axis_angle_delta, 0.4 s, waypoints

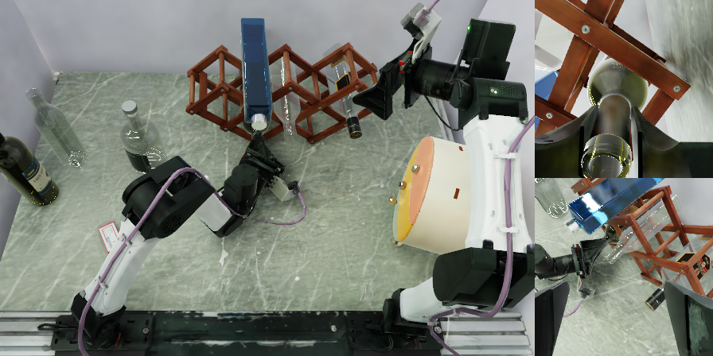R 367 -220 377, 59 74 -32, 78 -62 -2, 86. L 448 -15 75, 91 -40 -9, 1 25 -97, 28. Camera -180 -4 949, 51 -3 -86, -1 -100 3

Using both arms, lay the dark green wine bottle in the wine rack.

right position: 0.0 0.0 0.0; gripper: 8.7
left position: -0.1 0.2 -1.0; rotation: 0.26 0.90 0.36 1.4; gripper: 5.6
